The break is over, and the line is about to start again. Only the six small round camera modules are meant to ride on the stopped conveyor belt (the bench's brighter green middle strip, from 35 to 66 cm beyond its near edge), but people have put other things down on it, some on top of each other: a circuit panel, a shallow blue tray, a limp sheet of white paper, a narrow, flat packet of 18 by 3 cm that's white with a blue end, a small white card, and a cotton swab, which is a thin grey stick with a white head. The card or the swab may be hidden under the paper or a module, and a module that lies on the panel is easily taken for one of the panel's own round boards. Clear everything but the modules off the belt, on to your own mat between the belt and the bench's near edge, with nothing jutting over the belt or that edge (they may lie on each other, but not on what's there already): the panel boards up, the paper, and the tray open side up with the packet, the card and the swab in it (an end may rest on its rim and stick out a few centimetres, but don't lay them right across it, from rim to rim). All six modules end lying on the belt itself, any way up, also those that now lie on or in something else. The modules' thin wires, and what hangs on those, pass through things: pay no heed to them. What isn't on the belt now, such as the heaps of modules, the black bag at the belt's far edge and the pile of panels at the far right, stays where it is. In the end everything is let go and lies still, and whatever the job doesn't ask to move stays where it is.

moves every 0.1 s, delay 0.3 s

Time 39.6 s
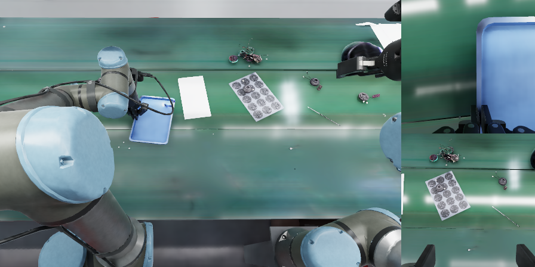C563 R594612346498587549600500503088 L442706366500600500600500491006

L517512437500495500493
L510508461
L504504483
L501500496
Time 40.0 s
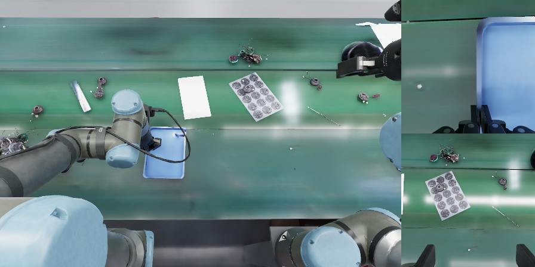C563 R594612346498587549600500503088 L454711334500600500600500499006

hold
hold
hold
hold
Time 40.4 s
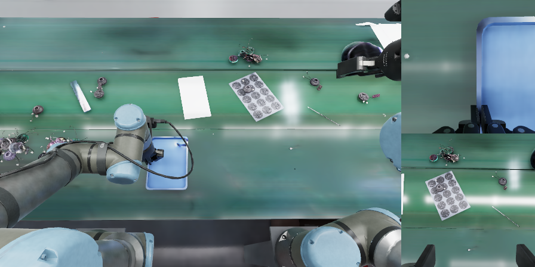C563 R594612346498587549600500503088 L456712327500600500600500501006

L500501500
L500502500
L500503500
L500503500
L500503500
L500503500
L500504500
L500503500
